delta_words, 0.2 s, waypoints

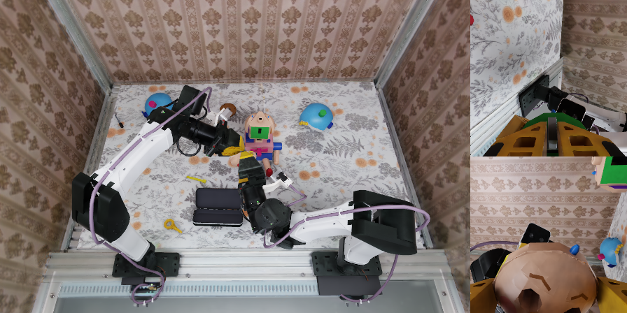R 6 702 381, -24 -10 97, -2 99 10, 70. L -6 698 420, 87 49 -12, 49 -87 4, 5. Camera 958, -2 87 49, 100 3 0

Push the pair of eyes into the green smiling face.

R tipright 1 close 41 L right 1 near 3 tipaway 0 close 5
